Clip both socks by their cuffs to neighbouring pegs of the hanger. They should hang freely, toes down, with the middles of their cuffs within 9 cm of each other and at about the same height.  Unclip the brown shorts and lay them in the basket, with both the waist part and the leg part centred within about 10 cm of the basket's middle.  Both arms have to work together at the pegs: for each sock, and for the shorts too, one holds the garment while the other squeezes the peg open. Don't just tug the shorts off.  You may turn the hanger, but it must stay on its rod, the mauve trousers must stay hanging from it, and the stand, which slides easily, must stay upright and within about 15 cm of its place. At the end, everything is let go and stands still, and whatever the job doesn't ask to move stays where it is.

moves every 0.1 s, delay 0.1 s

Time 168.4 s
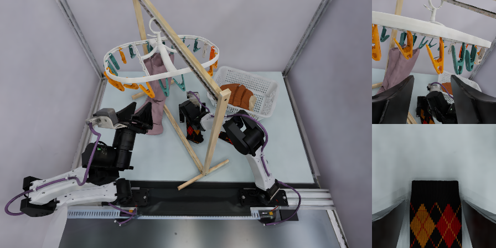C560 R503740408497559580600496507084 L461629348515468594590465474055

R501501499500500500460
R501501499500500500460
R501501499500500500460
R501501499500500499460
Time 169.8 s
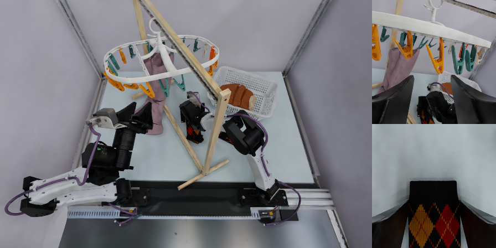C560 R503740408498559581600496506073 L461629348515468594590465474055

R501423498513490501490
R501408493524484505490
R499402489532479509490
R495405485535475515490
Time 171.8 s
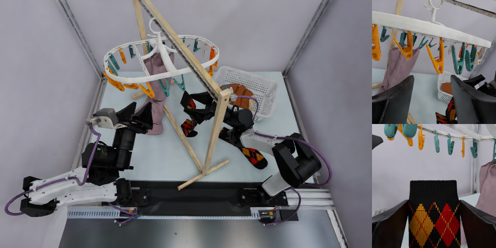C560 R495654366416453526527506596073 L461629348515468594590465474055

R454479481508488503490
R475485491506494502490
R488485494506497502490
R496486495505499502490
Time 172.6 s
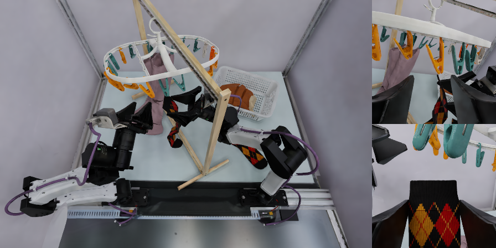C560 R481650360414450513514501599073 L461629348515468594590465474055

R499492496503499501490
R499497497
R500499498
R500499498
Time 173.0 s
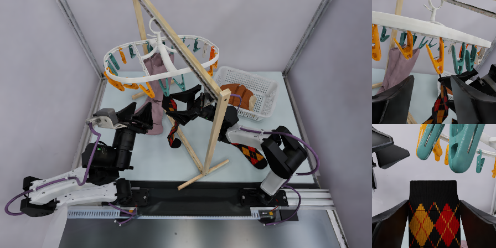C560 R480647360415448511514498599073 L461629348515468594590465474055

R500499498
R500499498
R500499498
hold
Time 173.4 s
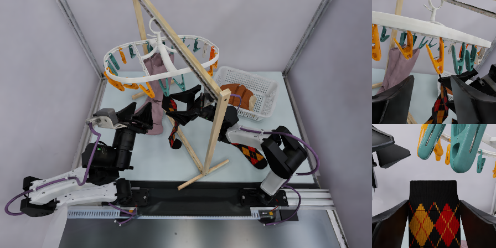C560 R480647359415449511514498599073 L461629348515468594590465474055

hold
hold
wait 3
L502498501498498501500
L504496502497495502500
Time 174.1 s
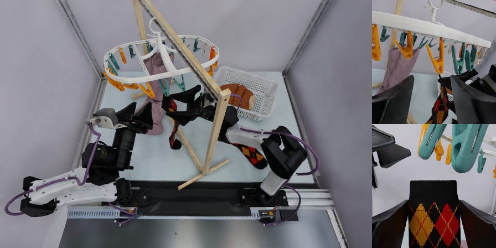C560 R480647359415449510513498599073 L461629348515468594590465474055

L505493503495493502500
L505490504494491502500
L502487504493490502500
L499487503493489501500
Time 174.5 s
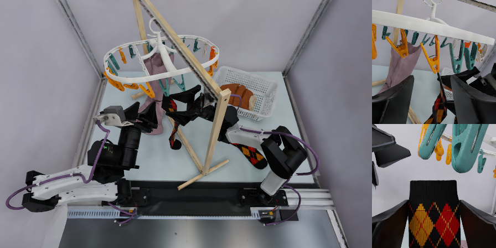C560 R480647359415449510513498599073 L464629348512473596593468480055

L496487512495492500500
L496489521497494499500
L496490525498497499500
L501492523
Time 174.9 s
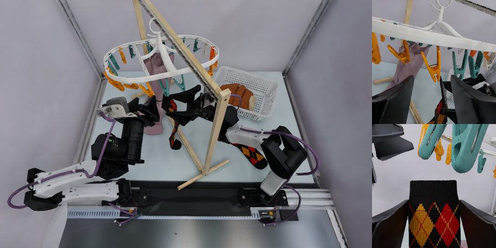C560 R480647359415449510513498599073 L463625352502478597594467491055

L510495520500505501500
L513497519500506502500
L512496518500505501500
L510494516500505500500
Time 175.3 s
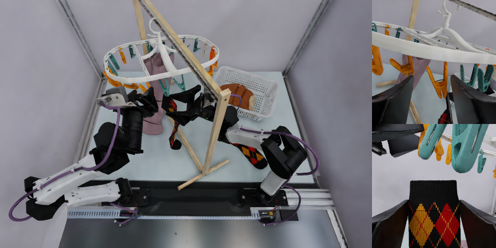C560 R480647359415449510513498599073 L462624358500478598594468493055

L509493510500505499485
L508493505501504499485
R499497499498499501490 L507492501501504498469
R497495498497499501490 L506491500501503498478
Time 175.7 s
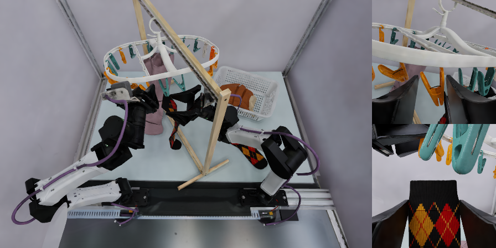C560 R480647359415448510513498599073 L464625362502479598595469492038

R495493497496498502490 L504491501501502498472
R494491498494498503490 L503491500501502497484
R494491499493499503490 L503492501505502495488
R494492501492499503490 L503492502509501492492
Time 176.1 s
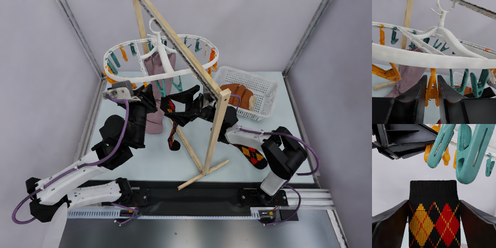C560 R479645357416447508511498599073 L465624362502479598595469491016

R496496503492500502490 L503492502509501493492
R496495504492500502490 L503492502512501492492
R495495504492500502490 L502489502514501491490
R496496503493500502490 L503490502513501493490
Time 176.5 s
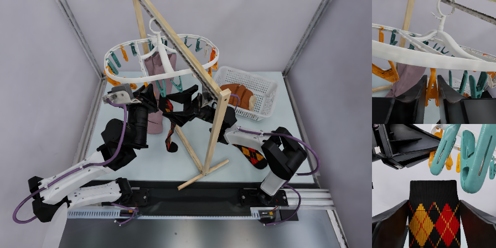C560 R478643356417446509510502599073 L465625362500473596593464490016

R496494504494500501490 L504489501510502495490
R496495505494501500490 L503488500507503497490
R497495506495501500490 L503489500505503499490
R498497505496501500490 L503492500504503500490
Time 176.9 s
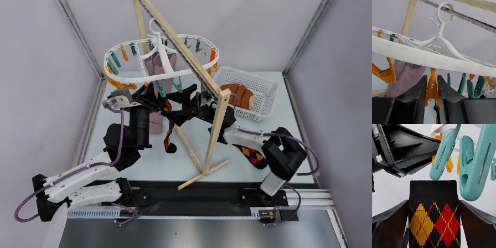C560 R476641356417445510509504599073 L465624363498467594591460488016

R499499505496501500490 L504493501504503500490
R499501505496501500490 L504494500503503500490
R499500505496501500490 L504496500502502500490
R499500505496500500490 L504498500
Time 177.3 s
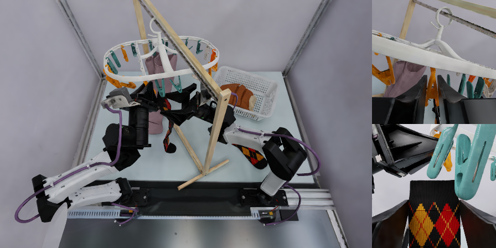C560 R476641356417445511510505599073 L465622363498464593591460487016

R499500504497500500490 L504498500
R499500503 L503499500
R500501502 L503499500
R500502502 L502499500
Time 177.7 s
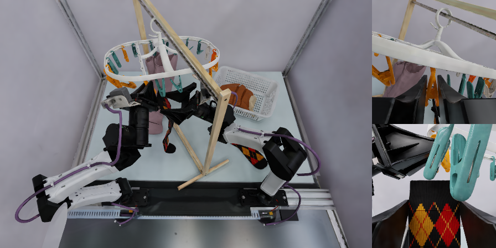C560 R476640356417445512510507599073 L466622363499464593591460486016

R500502501
R500502501
R500502501
hold
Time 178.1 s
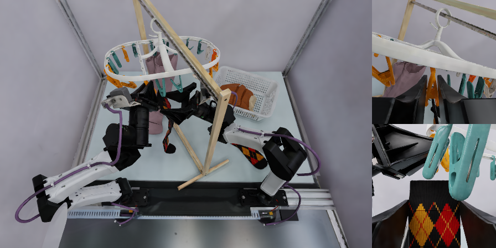C560 R476640356417445512510508599073 L466622363499464593591460485016

R500502501
R500502501
hold
R499501501501503499490
R498499502502505499490
R497498503503507499490
R497496502504509499490
R498494499504507499490
R500493498504505500490
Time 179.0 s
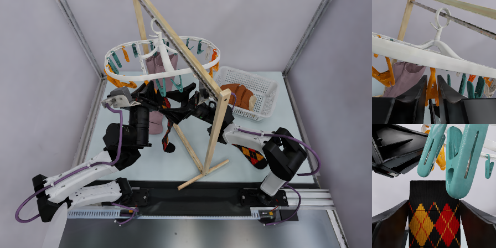C560 R475641358417446516515507599073 L466622363499464593591461485016

R502493498503503500490
R502494498503502501490
R501494497
R501494497
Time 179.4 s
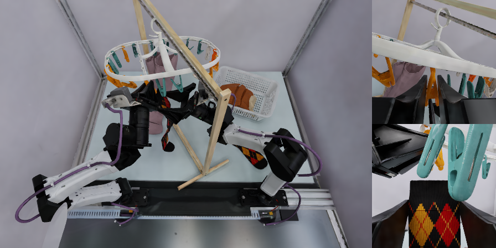C560 R475641358417447518518506598073 L466622363500464593591461485016

R501494496
R501494496
R501496497
hold
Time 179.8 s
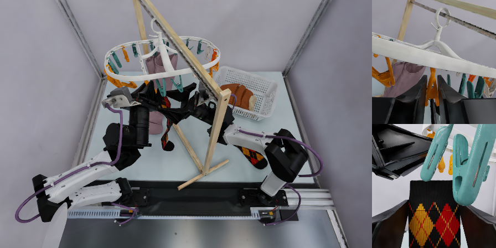C560 R475640358418446518518504598073 L466622363500464593591461485016

hold
R499502501
R499502501
R499502501
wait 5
R498500501
R497498501
R496496502
R495497502
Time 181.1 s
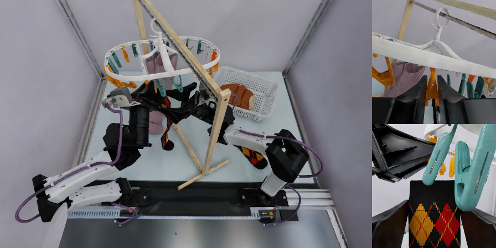C560 R475638357419445517519503598073 L466622363500464593591461485016

R495501503
R496504502
R497504503
R497505503
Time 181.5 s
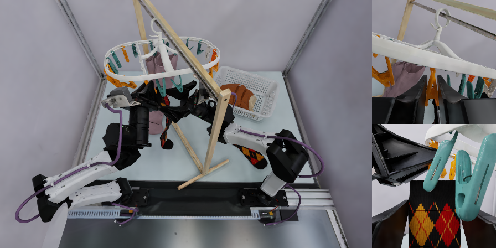C560 R475637357419444517518503598073 L466622363499464593591461485016

R497505502
R497505502
R498505502
R498505502
R498504502
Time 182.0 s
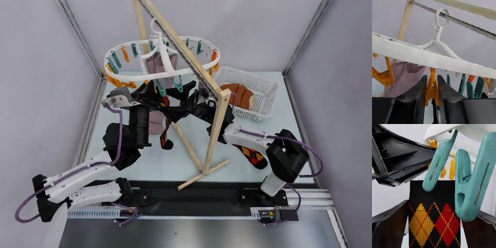C560 R474637357418445517518503598073 L466622363499464593591461485016

R499503501
hold
hold
hold
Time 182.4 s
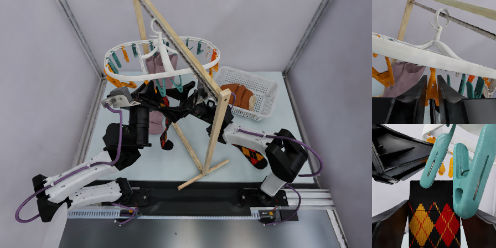C560 R474638358418446518518504598074 L466622363499464593591461485016

hold
R500497500
R499494500
R498493500
R497492500
R497492500
R497494501
